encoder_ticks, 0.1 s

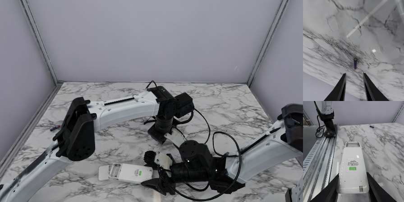R joints 69 102 32 45 -12 -5, 125 15 76, 13 90 -42, 99 -15 -1, 55. L joints -60 149 140 -73 -13 72, 298 -41 56, 28 0 -96, -73 65 -21, 35. Camera -166 2 638, 76 0 -65, 1 -100 1
2835,3208,2411,2557,1911,1993,55,1371,3738,3638,1213,1897,2863,35

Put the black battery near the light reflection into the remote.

2835,3208,2411,2557,1911,1993,14,1371,3747,3641,1218,1901,2862,29
